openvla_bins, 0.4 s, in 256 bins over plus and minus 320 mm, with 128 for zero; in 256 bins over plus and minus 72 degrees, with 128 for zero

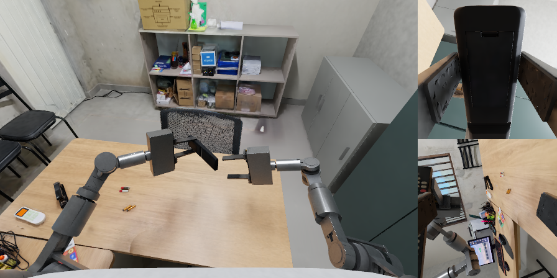R 80 121 834, -95 9 31, 24 83 51, 94. L -65 24 800, 86 -20 46, 4 -89 -46, 48. Base. Camera 901, 0 -74 -68

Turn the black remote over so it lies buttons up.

108 101 93 119 94 142 255 128 128 128 128 128 128 11 128 128 128
